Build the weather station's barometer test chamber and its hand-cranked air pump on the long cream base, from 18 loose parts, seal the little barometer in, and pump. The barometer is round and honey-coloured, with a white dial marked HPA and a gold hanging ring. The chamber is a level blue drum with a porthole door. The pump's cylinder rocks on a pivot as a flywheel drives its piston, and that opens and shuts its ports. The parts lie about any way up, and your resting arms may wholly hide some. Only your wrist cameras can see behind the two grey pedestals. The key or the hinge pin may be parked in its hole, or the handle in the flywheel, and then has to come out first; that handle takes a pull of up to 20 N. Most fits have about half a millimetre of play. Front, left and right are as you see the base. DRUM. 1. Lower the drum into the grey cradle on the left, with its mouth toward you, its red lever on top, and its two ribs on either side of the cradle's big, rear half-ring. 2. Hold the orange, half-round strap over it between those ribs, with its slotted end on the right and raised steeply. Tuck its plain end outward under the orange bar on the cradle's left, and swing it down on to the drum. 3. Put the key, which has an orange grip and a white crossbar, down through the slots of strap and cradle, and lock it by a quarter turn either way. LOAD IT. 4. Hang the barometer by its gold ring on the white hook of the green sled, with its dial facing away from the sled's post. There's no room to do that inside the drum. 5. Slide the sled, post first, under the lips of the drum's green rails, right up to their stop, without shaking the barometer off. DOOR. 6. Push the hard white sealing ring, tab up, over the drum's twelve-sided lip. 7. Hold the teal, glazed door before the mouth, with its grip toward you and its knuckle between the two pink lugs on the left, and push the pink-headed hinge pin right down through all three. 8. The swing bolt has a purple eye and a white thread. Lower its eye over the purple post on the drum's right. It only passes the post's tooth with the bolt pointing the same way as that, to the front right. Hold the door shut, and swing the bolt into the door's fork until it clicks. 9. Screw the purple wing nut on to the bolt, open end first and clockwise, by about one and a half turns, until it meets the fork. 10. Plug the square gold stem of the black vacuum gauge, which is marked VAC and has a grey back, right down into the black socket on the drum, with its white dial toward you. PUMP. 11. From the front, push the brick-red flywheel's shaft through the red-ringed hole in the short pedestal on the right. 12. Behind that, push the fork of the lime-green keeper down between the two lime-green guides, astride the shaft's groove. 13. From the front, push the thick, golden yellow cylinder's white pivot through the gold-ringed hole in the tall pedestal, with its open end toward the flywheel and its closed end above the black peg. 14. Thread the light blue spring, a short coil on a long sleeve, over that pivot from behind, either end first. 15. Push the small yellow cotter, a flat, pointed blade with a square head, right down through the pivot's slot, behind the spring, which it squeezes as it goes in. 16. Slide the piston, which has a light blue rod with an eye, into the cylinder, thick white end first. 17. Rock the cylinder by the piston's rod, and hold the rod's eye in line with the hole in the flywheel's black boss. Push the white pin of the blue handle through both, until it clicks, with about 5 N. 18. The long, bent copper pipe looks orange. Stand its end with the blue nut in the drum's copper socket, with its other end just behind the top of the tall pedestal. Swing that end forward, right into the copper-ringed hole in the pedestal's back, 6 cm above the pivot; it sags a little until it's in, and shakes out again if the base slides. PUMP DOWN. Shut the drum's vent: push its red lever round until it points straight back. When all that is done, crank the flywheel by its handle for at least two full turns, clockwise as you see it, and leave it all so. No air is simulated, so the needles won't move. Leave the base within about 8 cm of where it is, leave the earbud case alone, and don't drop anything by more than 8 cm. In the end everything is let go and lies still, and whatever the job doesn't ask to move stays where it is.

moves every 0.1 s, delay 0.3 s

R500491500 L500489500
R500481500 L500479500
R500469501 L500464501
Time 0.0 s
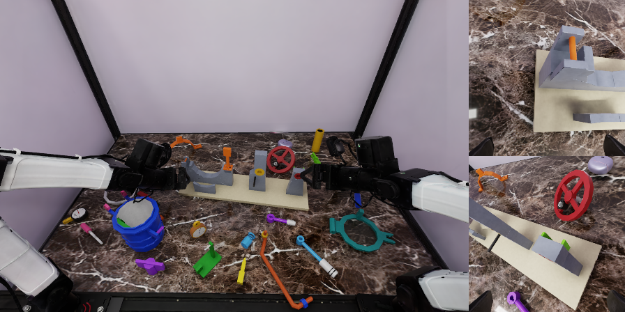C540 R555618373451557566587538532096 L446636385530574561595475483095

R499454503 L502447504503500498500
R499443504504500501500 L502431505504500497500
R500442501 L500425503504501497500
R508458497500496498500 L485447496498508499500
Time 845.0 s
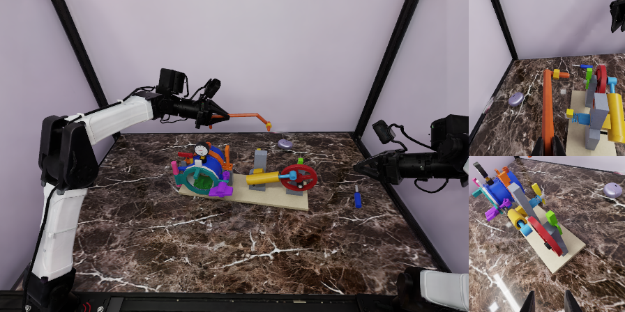C540 R576600362430549552569530566024 L491591411595530504501508400009

R495502493493498507500 L497516485495507500492
R496502496495499506500 L496520486494506500492
R498501497497500503500 L496523487494505501492
L495523487494505500492
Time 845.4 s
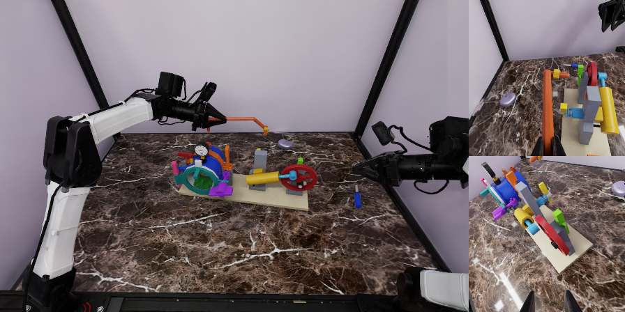C540 R574600360426548548566535566024 L490592410596528498496507400009

L495518488495505500492
L496514489496504500492
L496509490497504500492
L496509490497504500492
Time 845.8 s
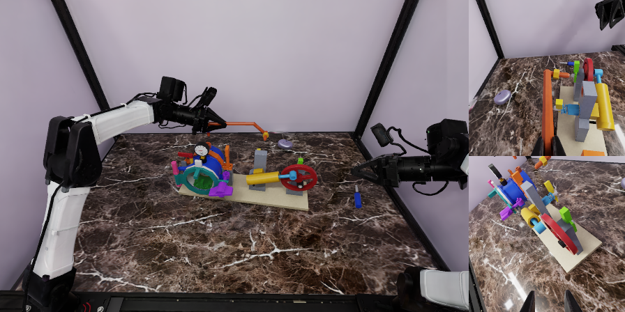C540 R574601360425547546564539566024 L490597409596529496494504400009

L496508489496504500492
L496508490496504500492
L496508490496504500492
L497507491496503500492
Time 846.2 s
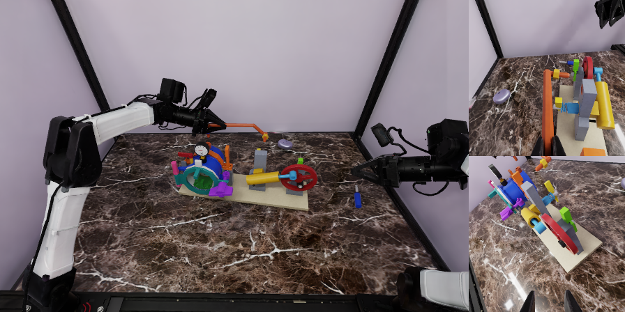C540 R574600359425547546565539566024 L490597409596528495494504400009

L497505492497502500492
L498502494
L499498496
L499493498
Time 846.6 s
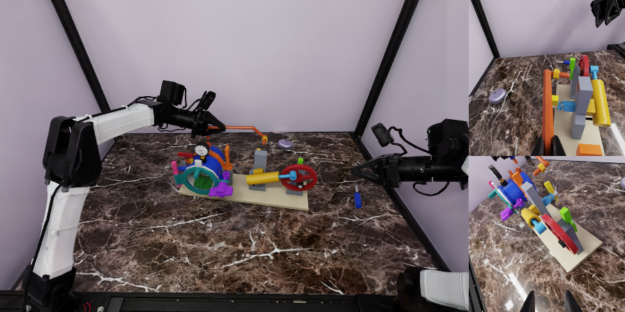C540 R574600359425546547565539565024 L489599407596528492491502400009

L500493499
L500493499
L500493499
L500493499
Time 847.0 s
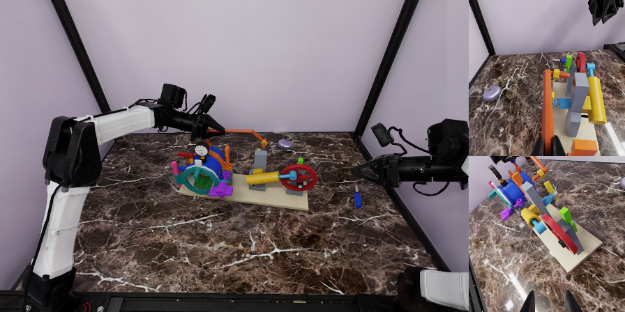C540 R574600359425546547565539566024 L489601407596528491491500400009

L500494499
L500496500
hold
L500502501
L500503501
L500503501
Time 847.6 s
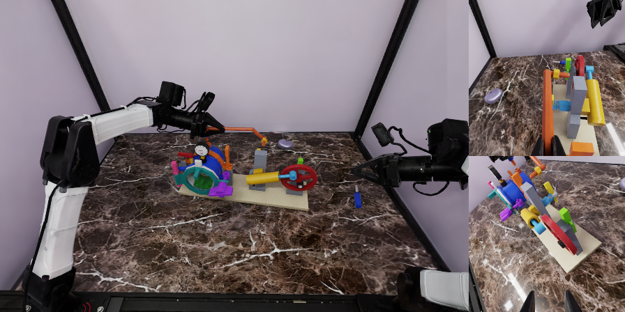C540 R574600360425547547565539566024 L489598406596528491491502400009

L500503501
L500503501
L500502501
L500503501
L500502501
L500502501
L501503502
L501504502501500500492
L501505502
L500507501
L500509501500499500492
L500511501
L500506502
L501500503
L501498503
L501498503
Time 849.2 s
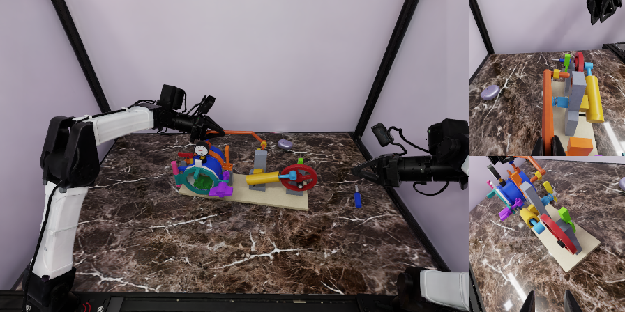C540 R574600360425547547565538565024 L488602406595528491491500400009

L501498502
L501498502
L500498502
L500498501
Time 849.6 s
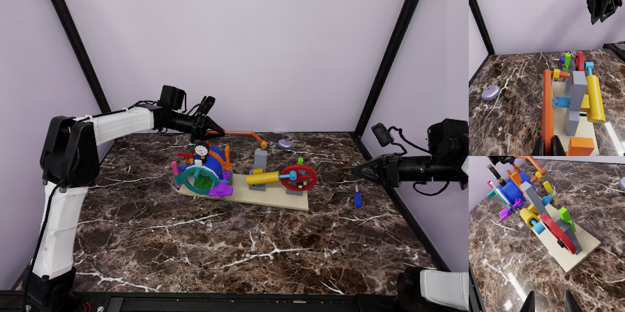C540 R574600360425547547565538565024 L489602406596528491491501400009

L500498501
hold
L500498501
hold
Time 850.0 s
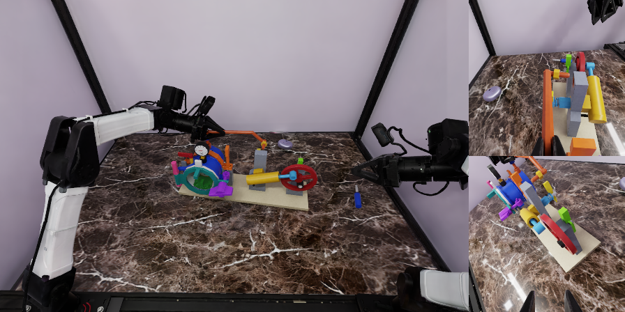C540 R574600360425547547565538565024 L489602406596528492491501400009

hold
L500498500
L500498500
L500501500
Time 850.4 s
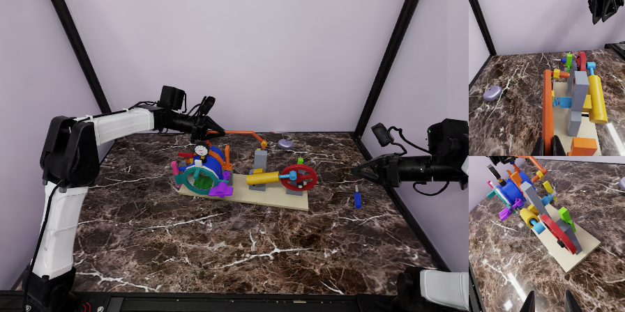C540 R574600360425547547565538565024 L489602406596528492491501400009

L500504499
L500505499
L500505499
L500503500
L500502500
L500502500
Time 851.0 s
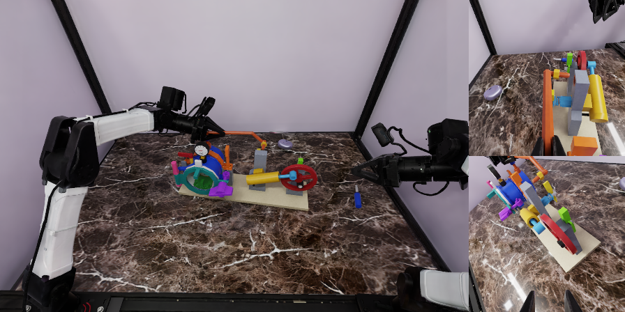C540 R574600360425547547565538565024 L489602406596528492492502400009

L500502500
L500502500
L500502500
L500502500
L500502500
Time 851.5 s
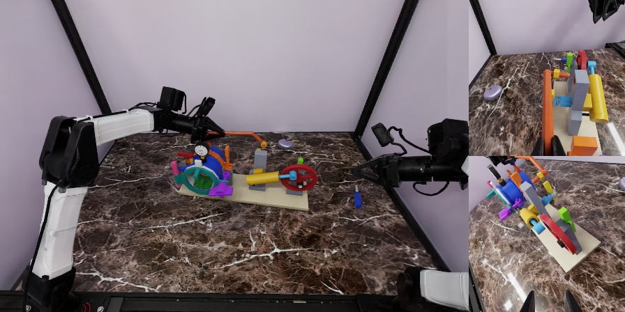C540 R574600360425547547565538565024 L489602406596528492492502400009

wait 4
L501503501
L501503501500501500492
L501505501
L500507501
L500508500
L500510500
L500510500
L500507501
L501506501
L501505501
L500505501
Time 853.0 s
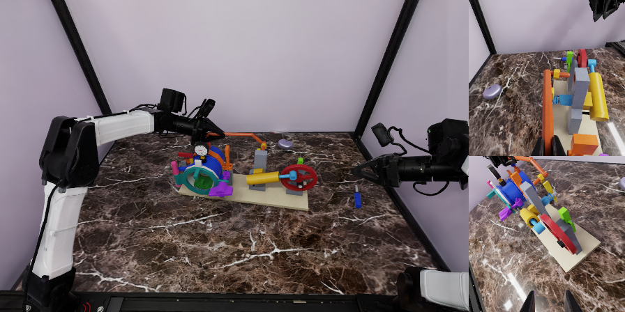C540 R574600360425547547565538565024 L489604406596528492491502400009

L500505501
L501505501
L501505501
L500505501
L500505501
L500505501
L501505501
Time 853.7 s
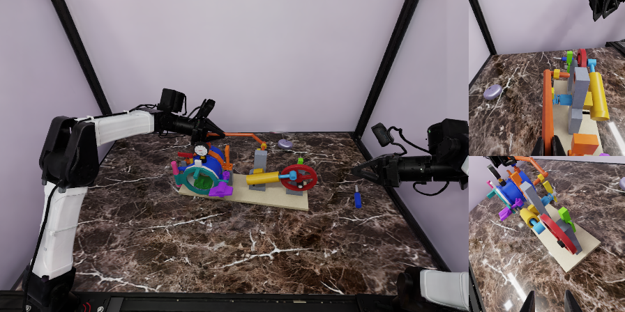C540 R574600360425547547565538565024 L489604406596528492491503400009

L500504501
hold
hold
hold
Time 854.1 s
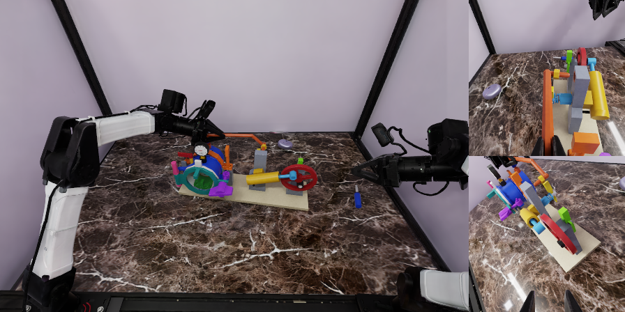C540 R574600360425547547565539565024 L489605406596528492491502400009

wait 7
L500499499500502500491
L500500498501504500491
L500500498502504500491
L500500498502502500491
hold
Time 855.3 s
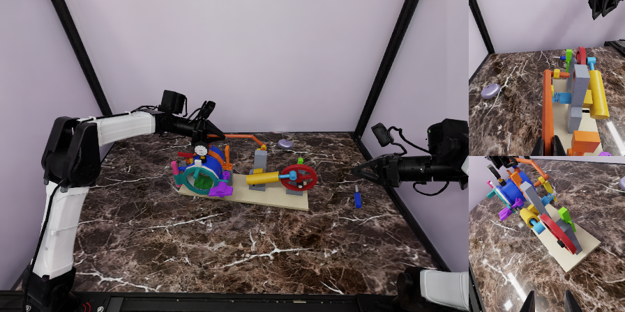C540 R574600360425547547565539565025 L489605406596527489489501401009

hold
hold
L502500498502501501491
L503500497502502501491
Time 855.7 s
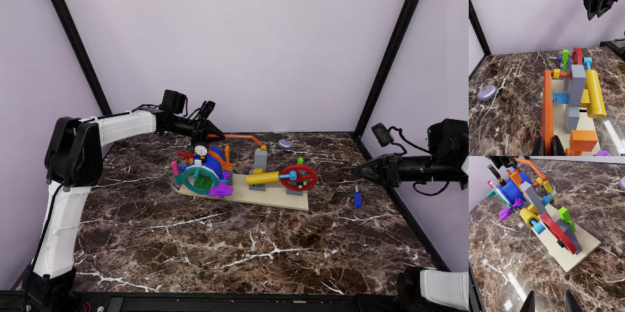C540 R574600360425547547565539565025 L489605406596527488487502401009

L503500498
L503500498
L503499498
L503499499
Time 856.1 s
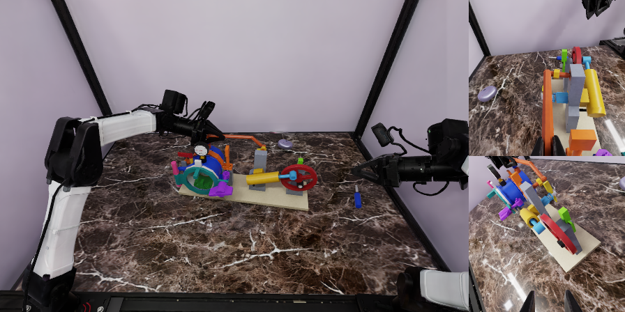C540 R574600360425547547565539565025 L488605405595528487486503401009

L503499499
L503499499
L503499499
L503499499
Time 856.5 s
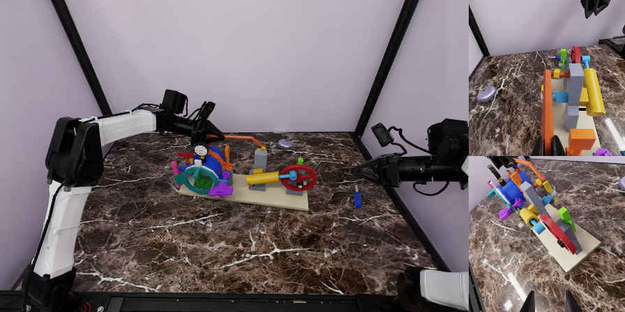C540 R574600360425547547565539565025 L488605405595528487486503401009

L502499500
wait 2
L500498501
L500498501
L500498501
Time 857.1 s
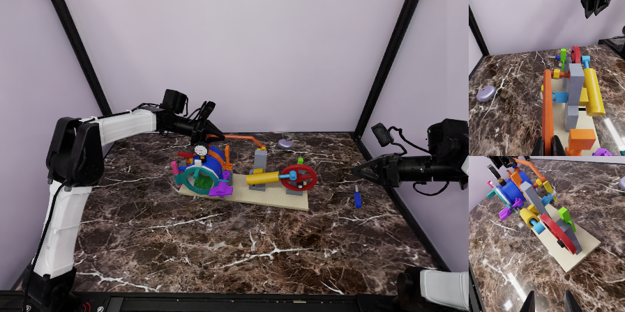C540 R574600360425547547565539565025 L488605405595528487486503401009

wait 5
L499499501501501500491
L497499501501503500491
L498499500
L499501499501503499491
L499501498503503498492
L499501498503502498492
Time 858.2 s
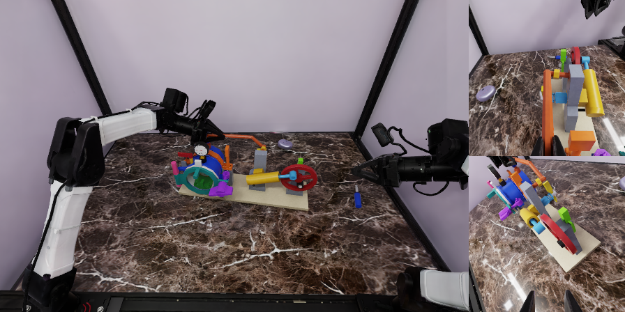C540 R574600360425547547565539565025 L489605405595529486485501401009

L499501498503502498492
L499501499502502498492
L499501499502502498492
hold
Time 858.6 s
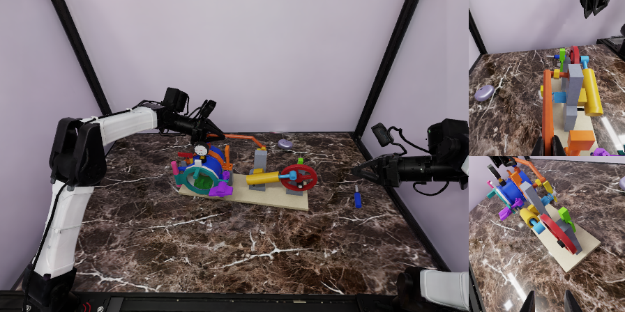C540 R574600360425547547565539565025 L489605405595529486484502401009

hold
hold
hold
hold
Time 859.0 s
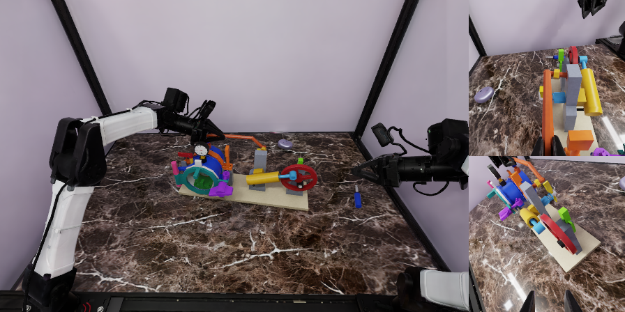C540 R574600360425547547565539565025 L489605405595528485483503402009

hold
hold
hold
hold
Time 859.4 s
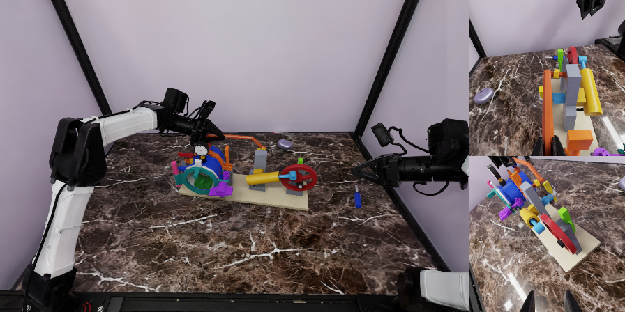C540 R574600360425547547565539565025 L489605405595528484483504402009

hold
hold
L500501499500502500492
L500501497500504500492
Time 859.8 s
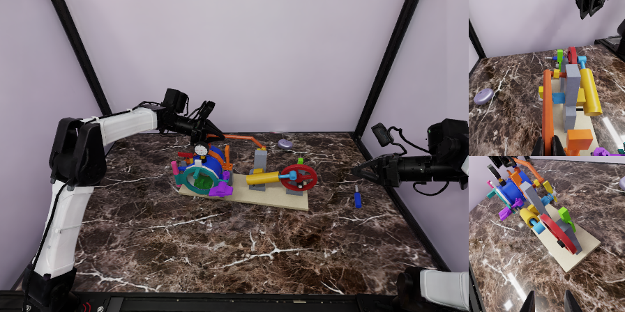C540 R574600360425547547565539565025 L489605405595527484482504402009

L502501495499505500492
L503500493498505501492
L504500493498503501492
L504499493
L504499494
L504499494
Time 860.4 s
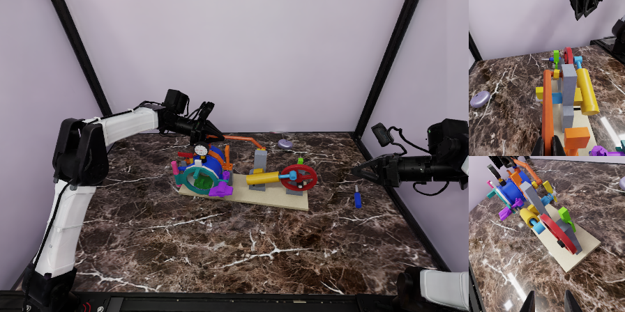C540 R574600360425547547565539565025 L488605404595526481479504402009

L504499494
L504499494
L503500495
L502499496
L501499496
L501500496
L501499497
L501499497
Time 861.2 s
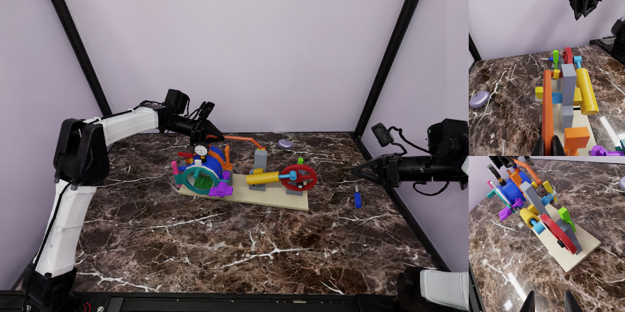C540 R574600360425547547565539565025 L488605404594526480479504402009

L501500497
L501500497
L501500497
L501500497
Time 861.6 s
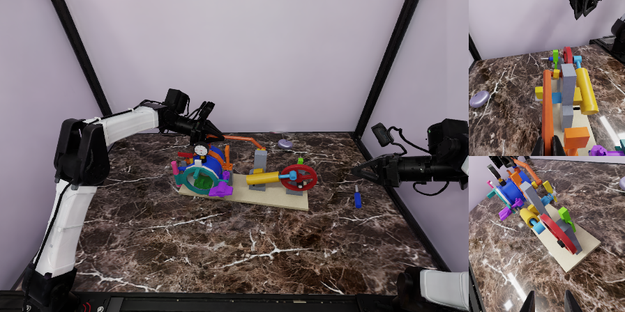C540 R574600360425547547565539565025 L488605404594527480479504402009

L501500497
L500500497
L500500497
L500500499
L500500500500500500492
L500500500500500500526
L500500500500500500526
L500500500500500500522
L499500502
L497500503
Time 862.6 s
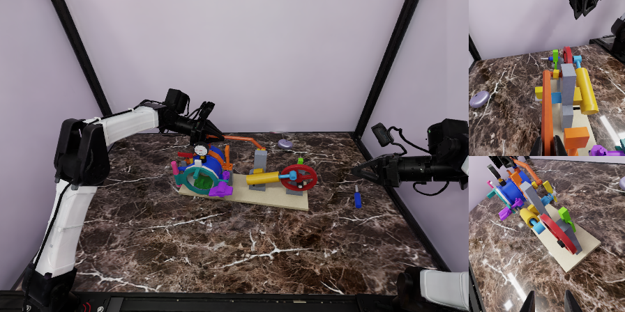C540 R574600360425547547565539565025 L489605403594527480478505403033

L497500503
L493500504498499500500
L489499504497499501500
L488499503497499501500
L487498504
L485501505
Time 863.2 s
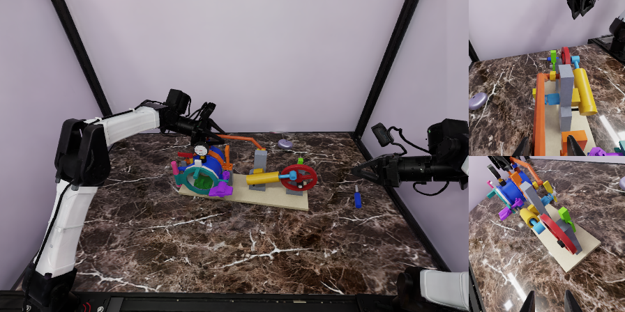C540 R574600360425547547565539565025 L489605403594527479477504403033

L484500506
L485499506
L486498505
L486499505
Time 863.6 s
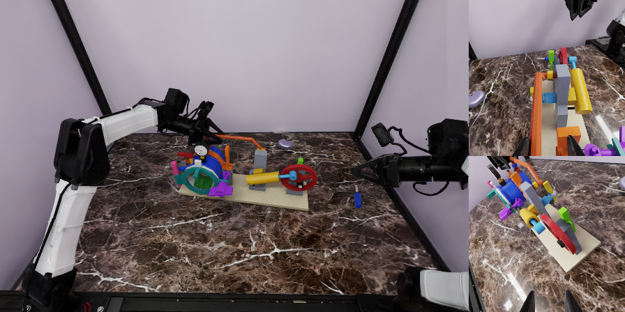C540 R574600360425547547565539565025 L487604403594527478477502403033

L486500505
L485499506
L486500507
L486501507500499500500
